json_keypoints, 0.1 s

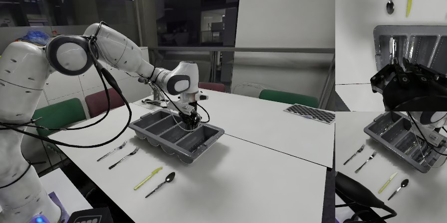R 676 -183 167, 3 0 -100, 1 100 0, 22. Camera 35 -645 639, 66 63 -42, 67 -74 -6
{"arm": {"points": [673.1, -183.0, 286.9, 676.0, -203.6, 166.8, 676.4, -161.7, 167.0]}}

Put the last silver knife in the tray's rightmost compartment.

{"arm": {"points": [629.4, -155.2, 311.5, 628.9, -174.7, 191.3, 629.3, -133.4, 191.7]}}
